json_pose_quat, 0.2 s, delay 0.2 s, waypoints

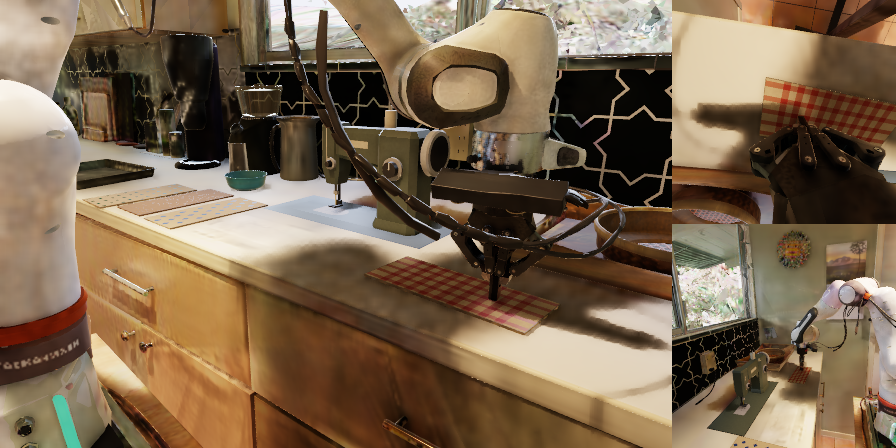R 490 -273 16, 4 -1 -100, -22 98 -1, 0. Camera -74 -563 293, 65 70 -29, 73 -68 0
{"arm": {"position": [0.490, -0.273, 0.016], "rotation": [0.019, -0.112, 0.994, -0.005], "gripper": 0.000}}

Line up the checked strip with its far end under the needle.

{"arm": {"position": [0.451, -0.196, 0.006], "rotation": [0.001, -0.077, 0.997, 0.001]}}
